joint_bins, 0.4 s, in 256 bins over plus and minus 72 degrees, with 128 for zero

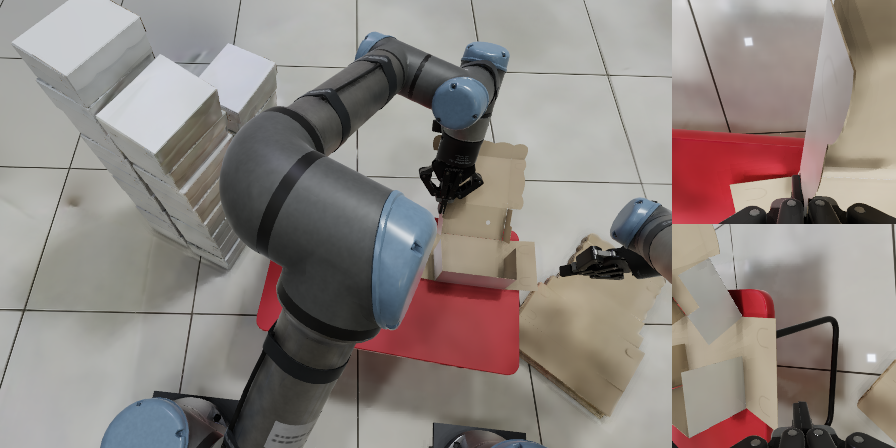R joints -117 -109 -119 -62 125 -33, 381 -419 43, 1 65 -76, -1 -76 -65, 1. L joints -115 -133 -70 -93 81 -24, 492 -173 48, -45 3 -89, 1 -100 -4, 2. Camera 25 16 886, 43 3 -90, 11 -99 2

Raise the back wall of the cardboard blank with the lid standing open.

128 128 128 128 128 128 1 115 145 88 191 153 116 0
